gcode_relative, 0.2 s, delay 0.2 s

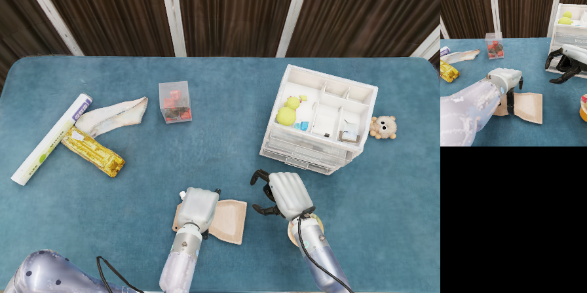R 397 -100 115, 1 82 -58, 97 12 20, 45, tips -25 94 122, -39 131 139, -37 82 86, -50 86 73, -62 84 60. L 349 5 42, -11 -30 -95, 97 -24 -4, 97, tips 8 75 137, 21 158 140, 25 85 86, 40 87 72, 54 84 62. Camera 232 -14 857, 36 0 -93, 4 -100 1

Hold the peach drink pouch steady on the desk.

T1 G91 G1 X0.0 Y0.0 Z0.0 A0.0 B0.0 C0.0 S43.1
T2 G91 G1 X-0.5 Y-0.4 Z-0.4 A0.0 B0.0 C0.0 S103.0
